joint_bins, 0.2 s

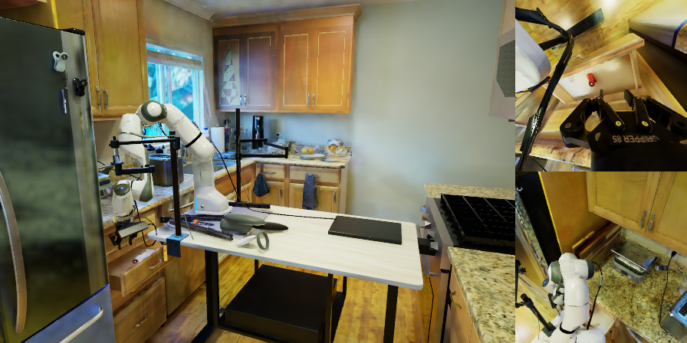R joints 38 39 22 -131 -71 141 146, 237 366 -111, 28 -25 -93, 41 90 -12, 48. Camera -934 1558 578, 36 -91 -20, -93 -37 0

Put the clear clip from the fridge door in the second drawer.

115 94 142 116 162 124 94 200
